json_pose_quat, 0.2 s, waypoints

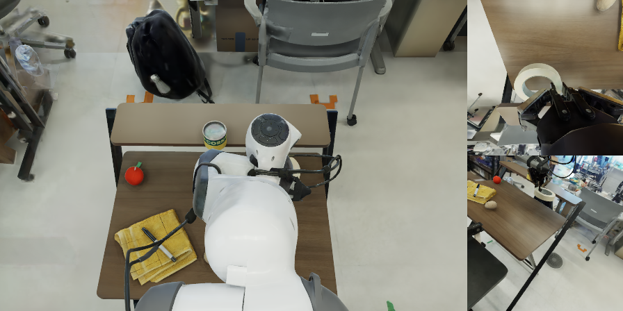R 728 -42 141, 26 0 -97, -5 100 -2, 21. Camera 245 2 1034, 51 3 -86, 5 -100 -1
{"arm": {"position": [0.728, -0.042, 0.141], "rotation": [0.131, -0.027, 0.991, -0.005], "gripper": 0.021}}

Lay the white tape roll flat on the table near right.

{"arm": {"position": [0.673, -0.038, 0.127], "rotation": [0.138, -0.017, 0.990, 0.003], "gripper": 0.000}}
